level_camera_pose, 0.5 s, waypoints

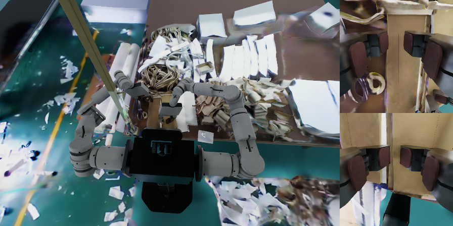R -48 1356 628, -21 98 -2, 97 21 7, 22. L -186 1344 828, 35 93 11, 94 -35 -2, 38. Camera 1393, 0 88 47, 100 0 0
R488839407479598498597521507022 L454836457535593511594465498038

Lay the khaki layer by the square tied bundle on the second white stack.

R486836407481598498598519505030 L454836457535593511594465498037
